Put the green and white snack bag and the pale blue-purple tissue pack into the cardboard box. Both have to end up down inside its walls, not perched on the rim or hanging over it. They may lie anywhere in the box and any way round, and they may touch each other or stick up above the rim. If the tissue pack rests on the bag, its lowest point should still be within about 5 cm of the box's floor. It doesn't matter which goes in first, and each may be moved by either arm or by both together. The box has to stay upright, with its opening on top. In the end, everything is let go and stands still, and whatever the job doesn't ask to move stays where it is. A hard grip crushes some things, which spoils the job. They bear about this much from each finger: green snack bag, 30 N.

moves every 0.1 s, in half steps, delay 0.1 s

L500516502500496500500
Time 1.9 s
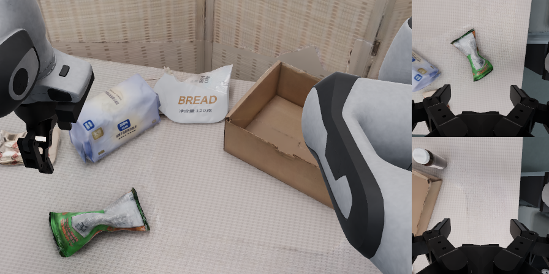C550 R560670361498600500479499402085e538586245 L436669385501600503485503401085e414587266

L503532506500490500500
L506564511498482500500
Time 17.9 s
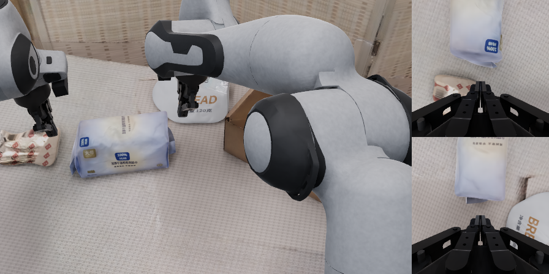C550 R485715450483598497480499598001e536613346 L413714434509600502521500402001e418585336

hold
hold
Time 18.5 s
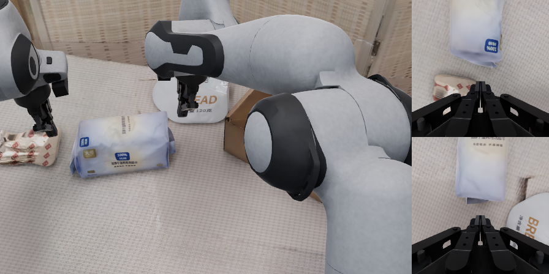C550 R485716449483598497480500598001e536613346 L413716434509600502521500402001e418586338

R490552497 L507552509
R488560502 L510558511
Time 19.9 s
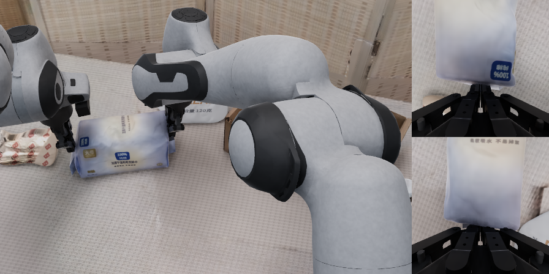C550 R478729449485599497479500598001e532620350 L420729436508600502521500402001e419591347

R479442493 L521438503
R478434491 L521430503
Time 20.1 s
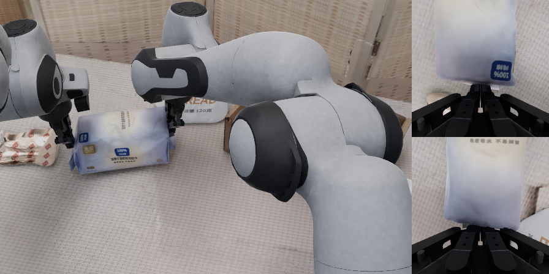C550 R478725449485599497479500598001e532618349 L420725437508600502521500402001e419589344

R478438491 L521434503
R478446491 L521442503
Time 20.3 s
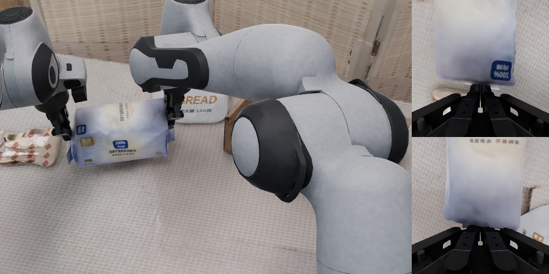C550 R478716449485599497479500598001e533615347 L421716436508600502521500402001e420587339

R477466491 L519462503
R477478493 L519476503
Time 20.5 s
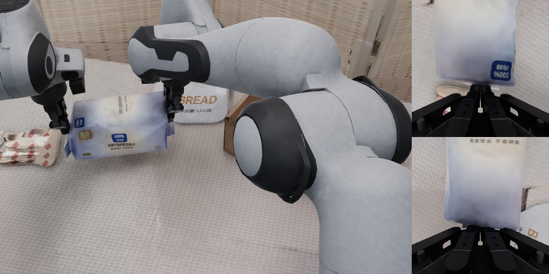C550 R478713449485599497479500598001e533614346 L421713436508600502521500402001e420586338

R479492493 L519490505
R479496493 L521494505
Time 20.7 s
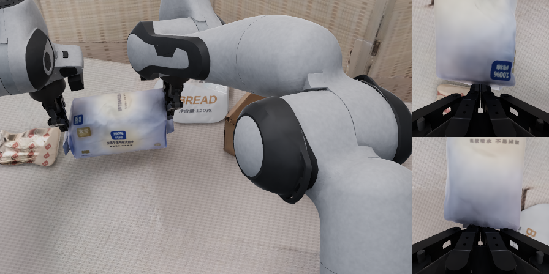C550 R478713449485599497479500598001e533613346 L421712436508600502521500402001e420585337

R479498493 L519496505
R479498493 L519496505
R479498493 L519496505
R479498493 L519496505
R479498493 L519496505
R479498493 L519496505
R488490490499502504499 L533486507502504498499
R500482486499506504499 L548478509502506498499
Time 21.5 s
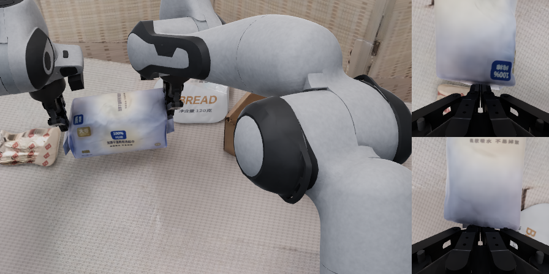C550 R478712449485599497480500598001e533612346 L421712436508600502520500402001e420585336

R519466481499510504499 L566464513499510496499
R529458478499512504499 L575456513499512496499
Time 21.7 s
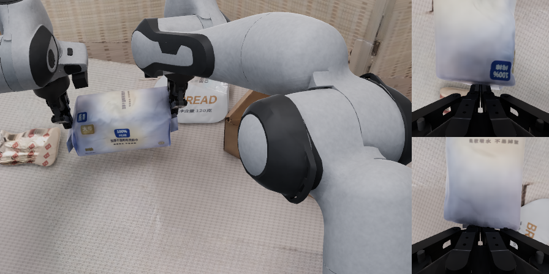C550 R483709448485599498483500599001e535609344 L425709437508600502517500401001e421585336

R541450474499514504499 L585446518500516498499
R548448471499516504499 L593442517500518498499
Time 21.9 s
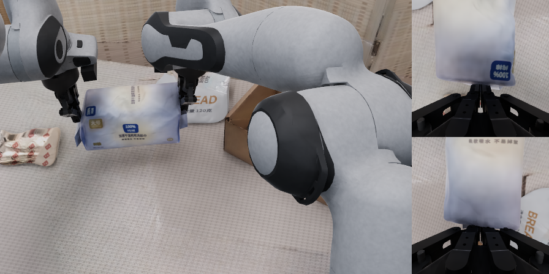C550 R492703446485599499490500600001e539603339 L434703439508600501509500400001e423584334

R552446470499518504499 L599440516499518496499
R550446471499518506499 L597442516499516496499
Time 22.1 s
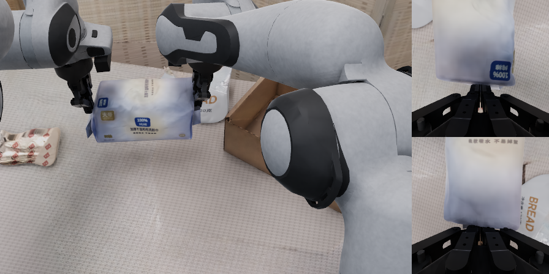C550 R500697443485599500497500600001e541598334 L442697441508600500502500400001e424584333

R553454472499518506499 L601452514499518496499
R557460474499518504499 L607458515500518498499
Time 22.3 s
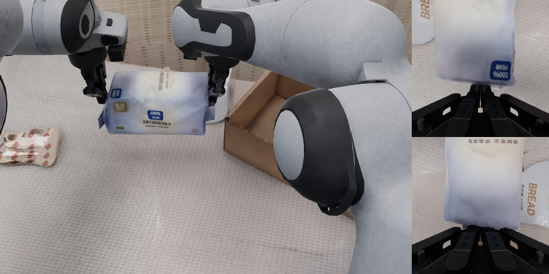C550 R506693441484599500502500600001e543595330 L448693442508600500497500400001e425584333

R563472475501518504499 L615472516500520498499
R563480475501520504499 L616480518499520496499
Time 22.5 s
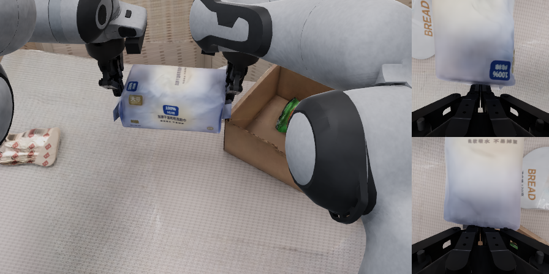C550 R518690438485599502511500599001e545591324 L460690444507600500488501401001e427585336

R565492472501520504499 L620490517499520496499
R565498476501520504499 L621496515497520496499
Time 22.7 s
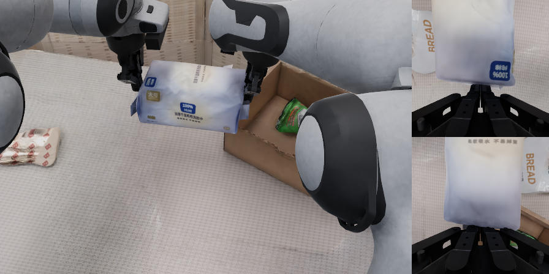C550 R527689435485599503519500598001e547589321 L470689445507600499480501402001e430587339

R564502479501520504499 L623500513497520496499
R564502481501520506499 L623498513497520496499
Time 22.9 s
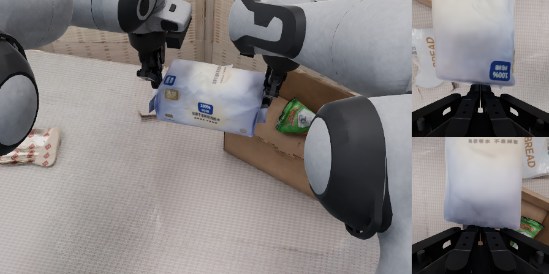C550 R535690433485599504525500597001e548588318 L478690447507600498475500403001e432589342

R562500481501520506499 L623498513499520496499
R564500483503518504499 L625498510499520496499
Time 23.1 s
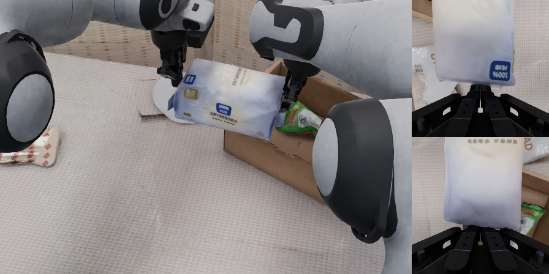C550 R544690431485599504532501595001e550587316 L488690448507600498468500405001e435592346

R562500483503518504499 L625500510497520496499
R560500483503520504499 L624500508498520498499
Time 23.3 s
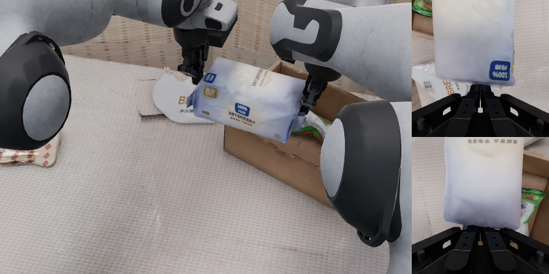C550 R553690428486599506539500592001e551586314 L499690450507600498461500408001e439596351

R561500487501520504499 L626498508497520496499
R563500487501520504499 L628498506497520496499
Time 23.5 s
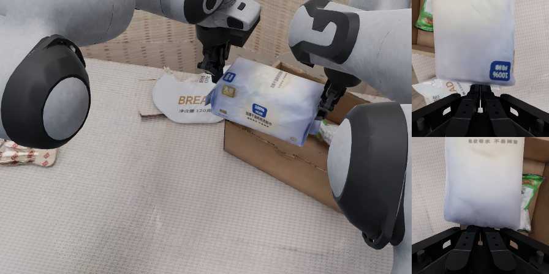C550 R562691426486599507546500589001e552585312 L510691452506600497454500411001e443601355

R561502489503520504499 L626500504497520496499
R559504489503520504499 L626504504497520496499
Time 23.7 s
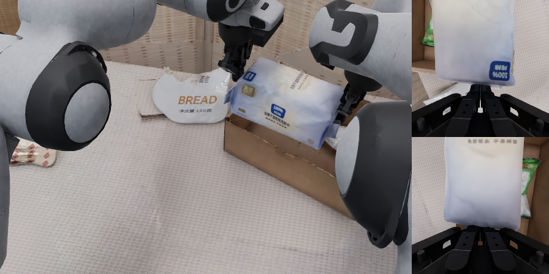C550 R573692423487599508554500584001e554585311 L524691453506600497446501416001e450609360

R541526492503514504499 L605526499497516496499
R526548498503510504499 L584546496495512497499
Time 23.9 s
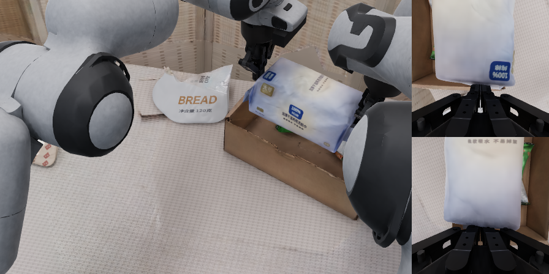C550 R580695421487599509558501581001e555585311 L532695454506600496441500419001e455616363

R497570507503506504499 L547566491495506497499
R481574509 L526570486
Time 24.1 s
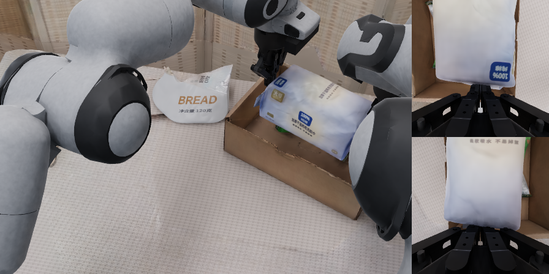C550 R582701420487599509560501580001e557586313 L535701455505600495440499420001e457620364

R471570506 L511568478
R470568502 L510566474
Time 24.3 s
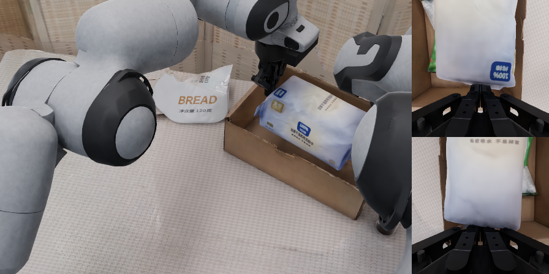C550 R580710419487599509560501580001e558588317 L533711454505600495440499420001e457622365

R472566502 L512564472
R472562504 L512560474
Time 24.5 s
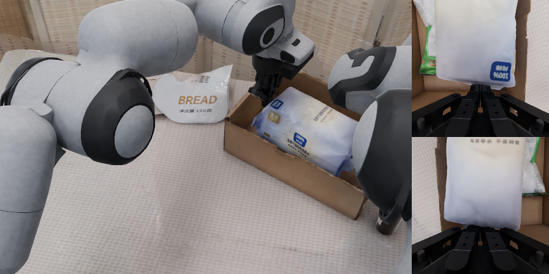C550 R579718418487599509560501580001e559590319 L532718452505600495440499420001e457622366

R477554507 L515554480
R479548511 L519548481
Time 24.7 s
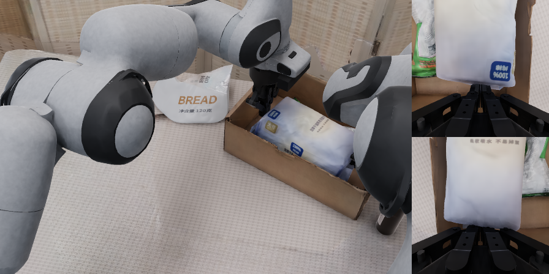C550 R579722417487599509560501580001e560591321 L532722452505600495440499420001e457623366

R482540515 L522540487
R480536515 L522534487
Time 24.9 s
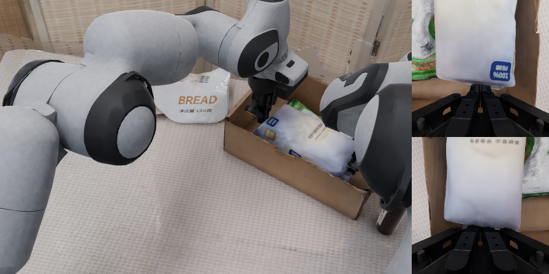C550 R579727417487599509560501580001e561593324 L532727451505600495440499420001e457624367

R482518515 L522518487
R482502515 L522502487
